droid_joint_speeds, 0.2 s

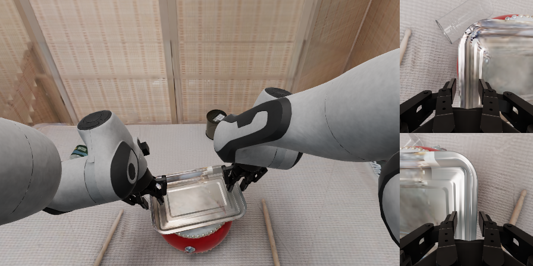R joints 9 -12 6 -156 22 143 -59, 377 -121 167, -4 21 -98, 19 -96 -21, 34. L joints -11 -23 -8 -167 -26 148 -52, 332 123 170, 4 -21 -98, 17 -96 22, 34. Camera -86 -2 834, 72 -2 -69, -3 -100 -1

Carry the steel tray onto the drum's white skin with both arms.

[-0.09, -0.17, -0.05, 0.01, -0.21, -0.27, 0.18, 0.60, 0.16, -0.20, 0.03, 0.07, 0.24, -0.40, 0.07, 0.59]
